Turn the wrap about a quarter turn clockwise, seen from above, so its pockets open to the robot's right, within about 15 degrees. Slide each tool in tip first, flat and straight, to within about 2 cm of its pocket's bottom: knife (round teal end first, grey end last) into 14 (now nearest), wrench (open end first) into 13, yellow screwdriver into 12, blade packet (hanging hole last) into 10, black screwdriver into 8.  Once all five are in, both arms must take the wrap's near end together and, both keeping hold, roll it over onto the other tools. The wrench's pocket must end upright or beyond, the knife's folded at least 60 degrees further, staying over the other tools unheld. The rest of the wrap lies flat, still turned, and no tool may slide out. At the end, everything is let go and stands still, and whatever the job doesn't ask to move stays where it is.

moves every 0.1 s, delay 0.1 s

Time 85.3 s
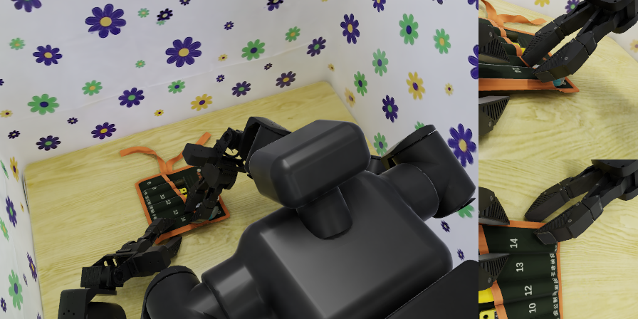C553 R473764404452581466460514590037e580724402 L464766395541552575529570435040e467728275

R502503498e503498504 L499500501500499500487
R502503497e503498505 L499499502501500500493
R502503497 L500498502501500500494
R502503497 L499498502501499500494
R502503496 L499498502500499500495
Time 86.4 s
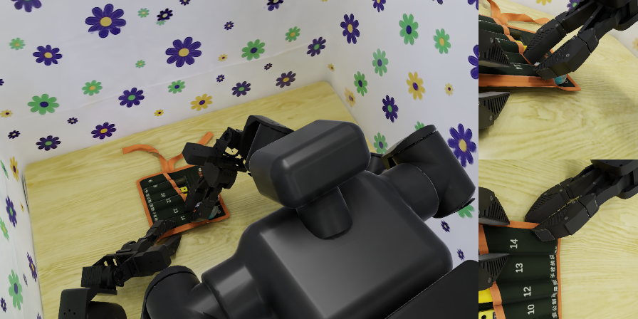C553 R473764404452581466460514591037e580723403 L464766395540553575529570435031e467728275

R502502496499500499520
R502501496499499500518
R500498499500499501508
R500496499508500504505
R499494497516500507500
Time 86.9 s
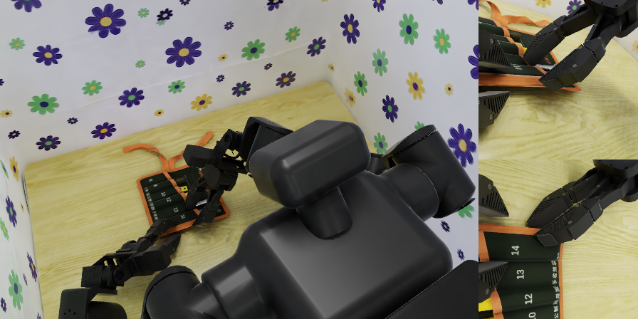C553 R474765404452582467460513591057e581724402 L464766396540552576530571436030e467728275

R501495489520499509500
R502495488521499510500
R504498486521498510500
R504500487521498510500
R504502488520499509500
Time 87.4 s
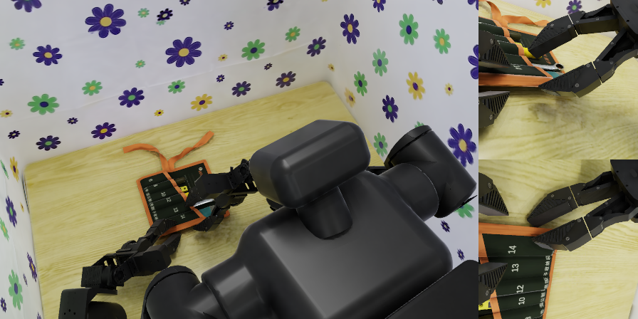C553 R474763402438578501462469587059e594727395 L464766395540552576530571436030e467728275

R503502489520499509500
R502502491520499509492
R503503492519499508492
R502504496517499507487
R502506501515499506491
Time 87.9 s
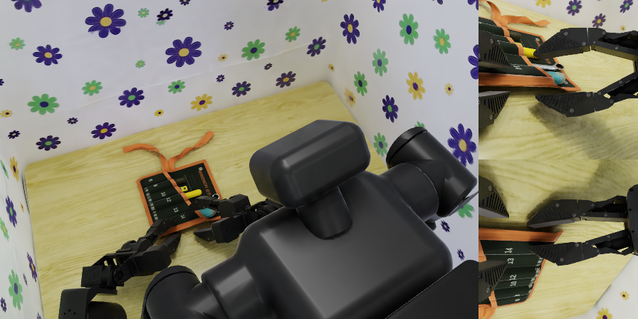C553 R475763399426562526470435570051e604728388 L464766395540552576530571436030e467728275

R501506504508499503487
R500506505502500500491
R499502506501500500483
R499500504501500500486
R500500503501500500489
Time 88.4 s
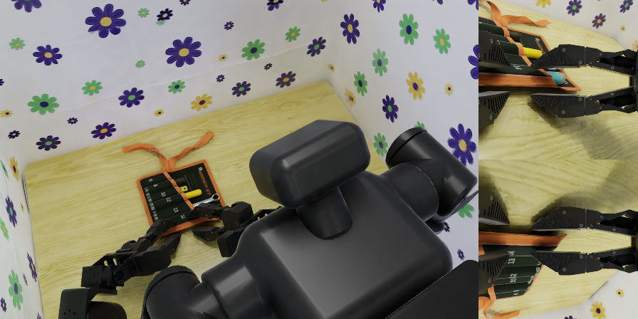C553 R475766400424558529471430565034e607727387 L464766395540552576530571436030e467728275

R500499503501501500495
R500499503
R500499503
R499499503
R499499503500500501506
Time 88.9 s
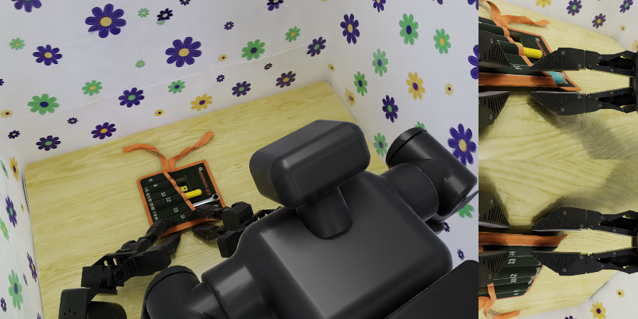C553 R475766400424558529471430565030e607727387 L464766395540552576530571436030e467728275

R500499503
R500500503
hold
hold
R501499501500503500500 L500499501500503500514
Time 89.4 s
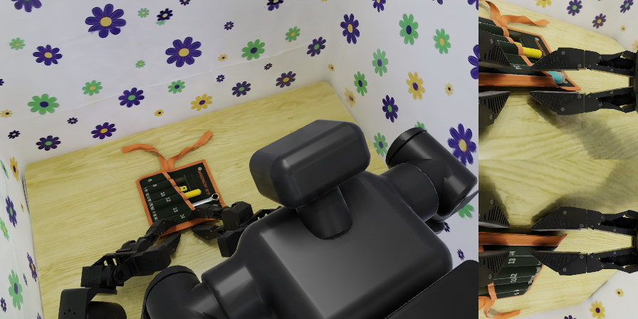C553 R475766400424558529471429565030e607727387 L464766396540552576530571436029e467728276

R501498501500505500500 L500498502500505500507
R500497498500503500490 L499499503500503500506
R499497496 L498498505
R499498496499499500495 L499498504501500500489
R499498496499499500495 L499499503501500500489
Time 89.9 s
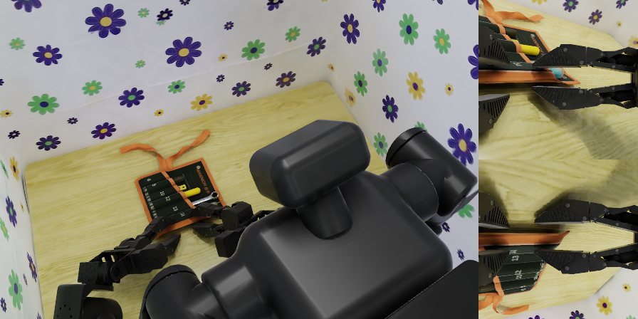C553 R475765402425558533474429565028e606728386 L463766396543553574527570434036e464728277

R499498496499499500495 L499499502501500500490
R499498496499499500505 L500500501500500499494
R499497498499499501514
R498497499499499501507
R497499500500499501507
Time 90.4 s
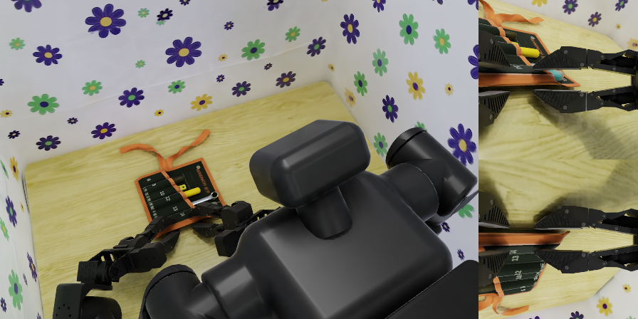C553 R475765402426558533474429566032e606728386 L463765397543552574527571435029e464728278

R497500499 L500501500500500500506
R498503499500500500493
R499505499499500499492
R500504498499499500491
R500502498500499500495
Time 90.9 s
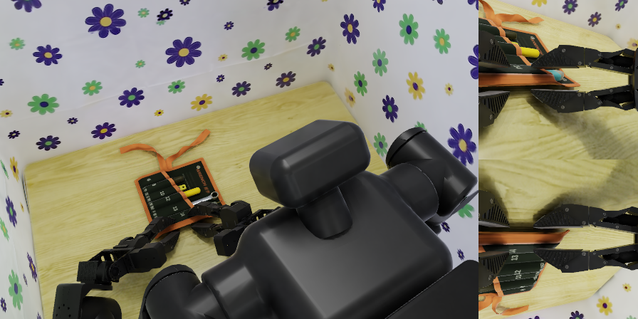C553 R474765402425558532474429566030e606728386 L463765397543551574527571435029e464728278

hold
hold
hold
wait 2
R500498500500499500493 L500498500500499500490
R500496501500499500493 L500496501
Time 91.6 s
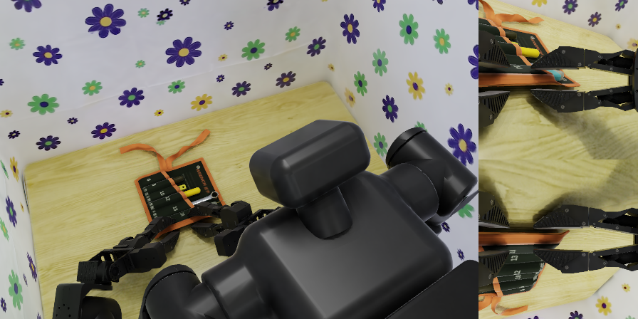C553 R474765402425558532474429565029e606728386 L463765397543552574527571435029e464728278

R500492502499498500488 L500492501499498500490
R500488502498498499488 L499489502499498499490
R499487502495499498485 L499487501497499498490
R499486502493500498486 L499487501494499497485
R499486501489501497487 L500486501490499496486
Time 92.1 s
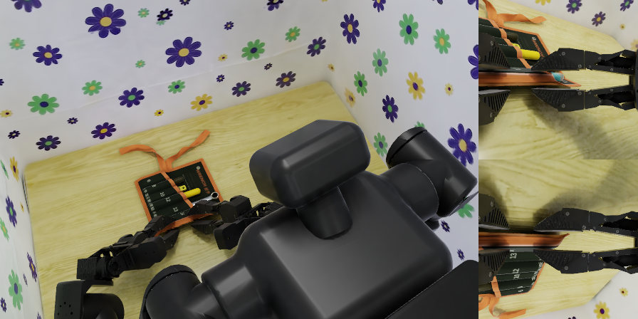C553 R475763402426562527469434568025e604727389 L463763397543555572530566431025e464728278

R500486501486501496488 L500486501488500494487
R500486501484501495489 L500486501486500493488
R499486502484501494490 L500486502485500493489
R498485503483501494490 L499486504485500493490
R497485505483501495490 L498485506486500493490
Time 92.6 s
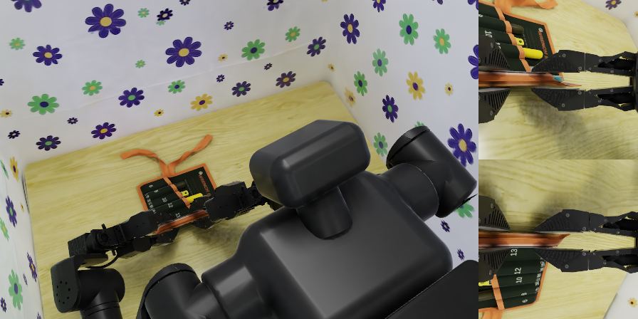C553 R475759401435575508463459583022e597727394 L464759395550567555537540417022e460728284

R497485507487501496490 L498486507488500495490
R496488506490501496490 L498489506490500496490e477491515
R497492505495500498490 L498493505496500498490e482492506
R497495504e496501498 L498496503
R499498502e500503495 L500498502
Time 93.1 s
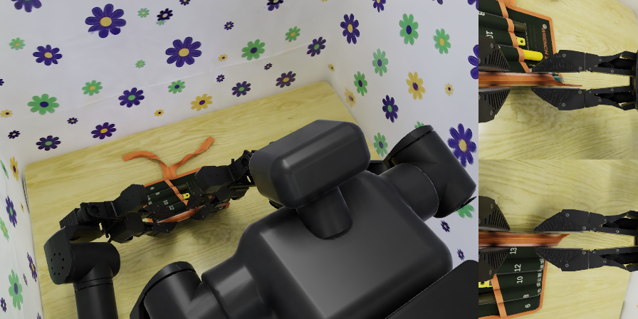C553 R475755402441580494461478589022e589725399 L463755396556571542540522411021e452727292

R499498501 L500498502
R499498501 L500498502
R499498501 L500498502
R499498501 L500498501
R499498501
hold
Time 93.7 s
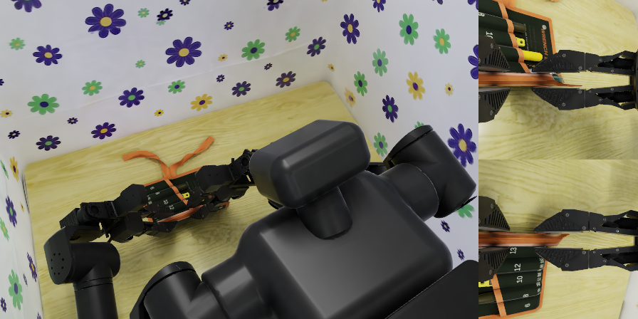C553 R475755402441580494461478589022e588726398 L463755397555571543540523411021e452726292

hold
hold
R499497502495500498490 L500497502495500498490
R498495504490500496490 L499495504490500496490
R496493509486501495490 L497493509486500494490e474487526
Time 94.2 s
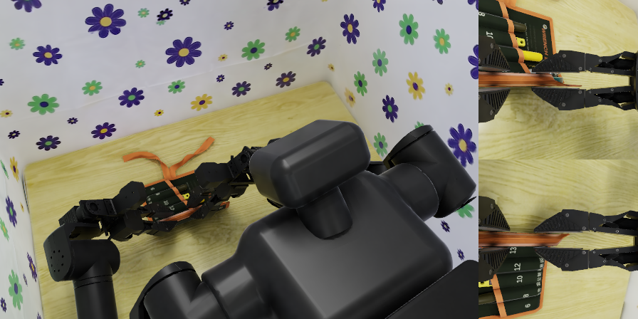C553 R475754402442581490460483590021e587725400 L463754397557572539540517410021e450726294

R495492510483501493490 L496492510484500493490e469481530
R494493512482500492490 L495493512483501493490
R493494514482500492490 L494494514482501493490
R494495516482501492490 L494495516482500492490e481479542
R494496516482501492490 L494496516483500493490e481476540
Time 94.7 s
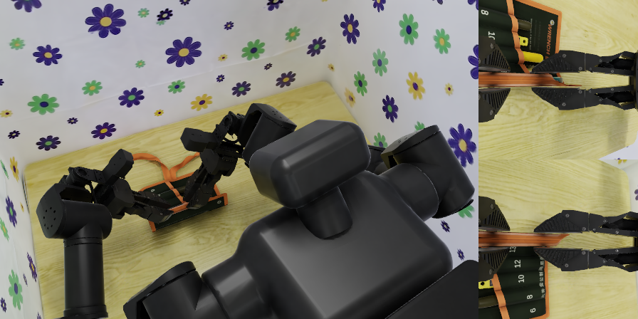C553 R473751407453581465460516590021e576719408 L461752401567572517540484410021e440719310

R494497514484501493490 L494498514484500494490
R494499514485501493490 L494499514485500494490
R495500513486500494490 L495500513486500494490
R495500512487500495490e487477519 L495500512487500495490
R496501511488500495490e489477519 L496501511488500496490
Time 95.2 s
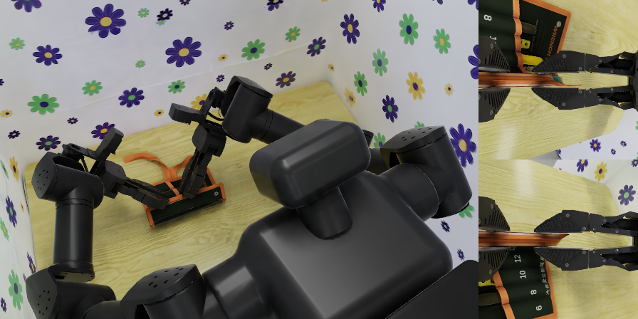C553 R470750413462573444464544582021e565711414 L458751407576565499536456418021e434707328

R497500511490500494490 L497500511489500496490
R497501509492500495490 L496501509491501497490
R496502509493500496490 L496502509493501498490
R497502509494500497505e491481511 L496503509494500499505
R497502508495501497500e492480512 L496502508495500499500
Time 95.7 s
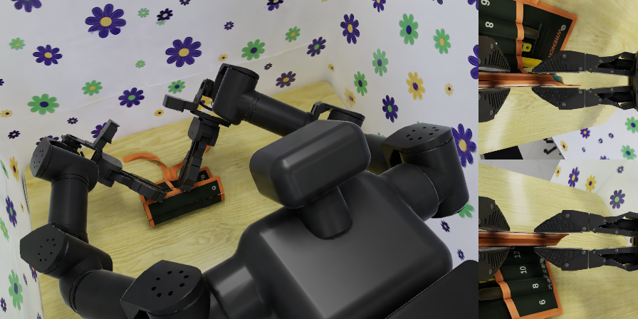C553 R468751417467566433468559574021e559703420 L456751412581558489533440427021e433696342

R498502508497500498514 L498502508497501499514
R498503507 L498503507
R499504503499500500508 L498505503499500502508
R501505500 L498505500
R501506498501500500507e505496506 L500505499501500501507
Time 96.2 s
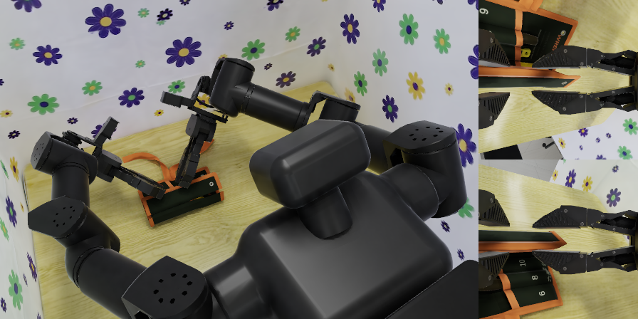C553 R467752420467564431468562572032e557698422 L455753415581557486532437429032e437690351

R502508497501500500507e507496506 L501506499502500501507
R504508499502499500512 L501508499502500501512
R502508496501499500509 L501508499501501500509e499498500
R502509493501499500513 L502509497501501500513e498497499
R502511493501500500509 L501512496501501503509e495499494
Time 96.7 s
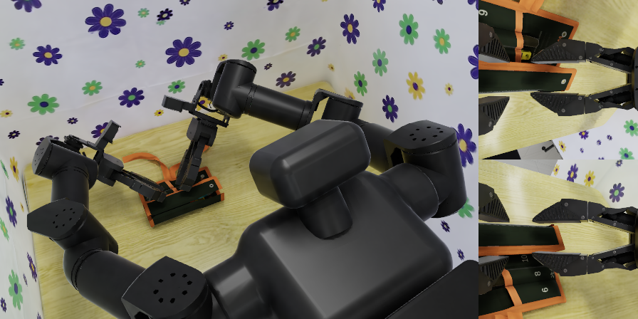C553 R467756420467566432468560574044e559698423 L456756414581557488532439427043e436691349

R502509493501500500510 L501509495501500502511
R503508494500500500506 L502507496501500500507
R502504496 L501505497500500500505
R502502498e502497503 L501502499
Re501496504
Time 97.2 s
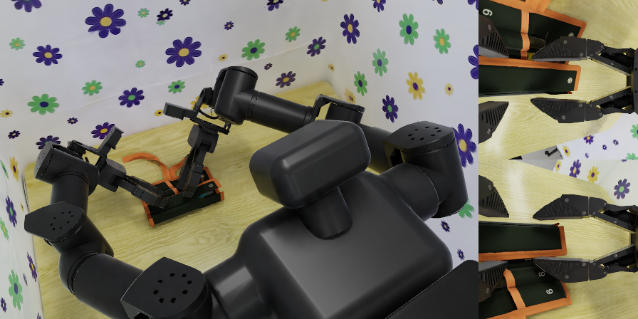C553 R467759418466566433469559575055e560700422 L457759413580559489533441426055e434692347

hold
hold
hold
R500500500501499500500 L499500502501500501500
R499499502 L499499504502500501500
R497498505502500501509 L498498506503501501508
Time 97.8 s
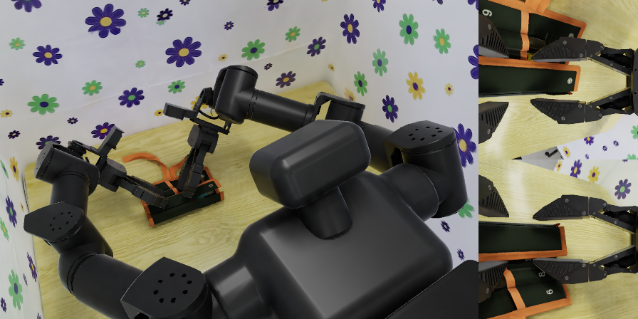C553 R467759418467567434468558575055e561699423 L457759413580560489534442426055e434691347

R496498507503500502509 L498497507503500501508
R497495507504500502509 L499494507504500501509
R497491507504500502505 L498491507504500502505
R497483504504500501500 L498483504504500502500
R499477502504500501500 L500476502503501501500
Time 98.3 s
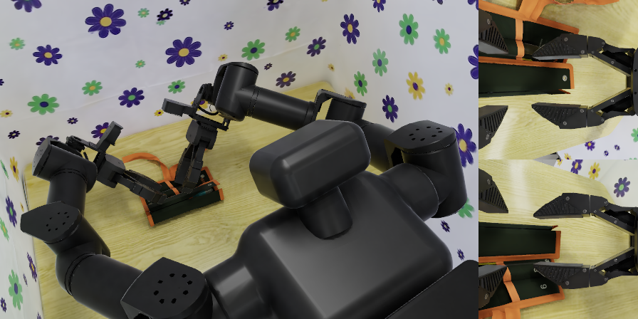C553 R466756420465570437467553578066e561698424 L456756416578562493535447423064e432689345

R499472500503500502500 L501472500503501501500e483481488
R500472499503500502500 L502472500503500501500e483480487
R499476499503500502500e505489509 L499478497502501502500
R499479499e504489508 L501482498
R501489501 L501490499
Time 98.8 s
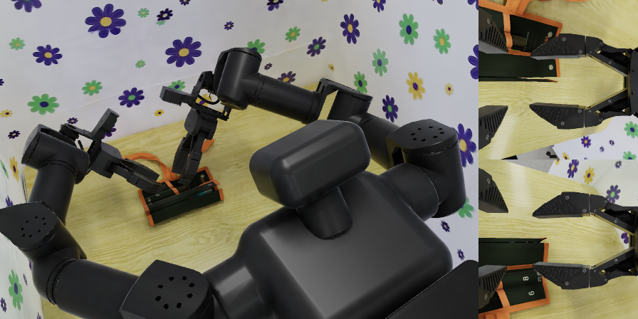C553 R466744420463571441466549580066e563695427 L456744415577563495535450421064e426683340

R500496499 L500496500
hold
hold
hold
hold
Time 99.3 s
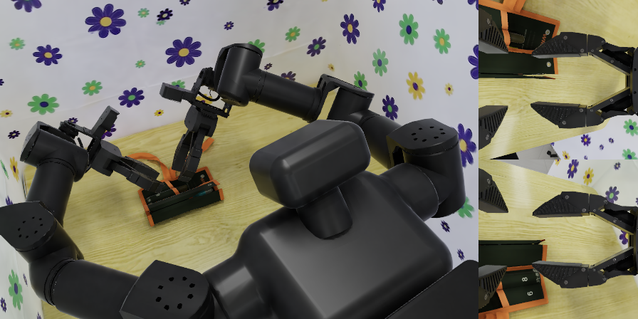C553 R466743420463572441465549580066e564694428 L456743415577564495535451421064e425682340

hold
hold
hold
hold
hold
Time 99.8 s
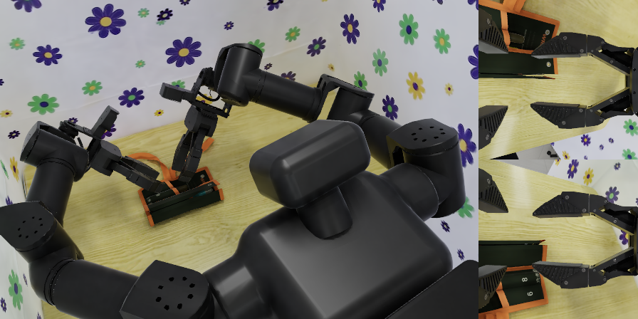C553 R466743420463572441465549580066e564694428 L456743415577564495535451420064e425682340

hold
hold
hold
hold
hold
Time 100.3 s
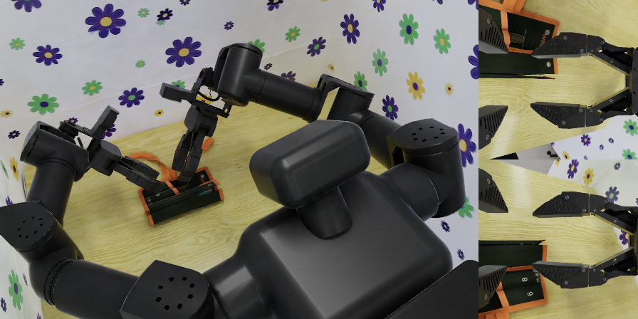C553 R466743420463572441465549580066e564694428 L456743415577564495535451420064e425682340

done
